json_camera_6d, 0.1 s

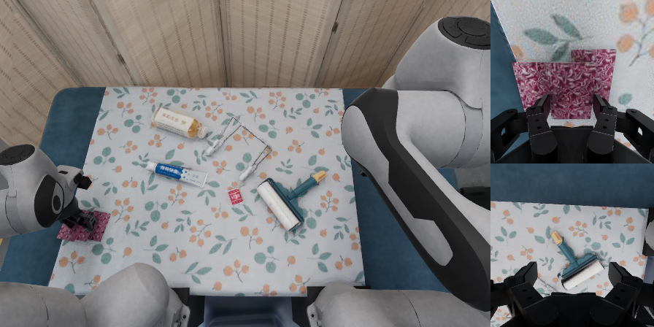R 254 -22 629, -1 39 92, 1 92 -39, 85. L -483 182 841, -5 62 79, 98 19 -9, 52. Camera 884, -1 -39 -92
{"right": {"position": [0.254, -0.022, 0.629], "rotation": [1.000, -0.009, 0.010, 0.012, 0.919, -0.394], "gripper": 0.085}, "left": {"position": [-0.483, 0.182, 0.841], "rotation": [0.206, -0.764, 0.612, 0.977, 0.194, -0.087], "gripper": 0.052}}

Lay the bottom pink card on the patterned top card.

{"right": {"position": [0.254, -0.022, 0.629], "rotation": [1.000, -0.009, 0.010, 0.012, 0.919, -0.394], "gripper": 0.085}, "left": {"position": [-0.507, 0.182, 0.843], "rotation": [0.209, -0.762, 0.613, 0.977, 0.196, -0.090], "gripper": 0.042}}
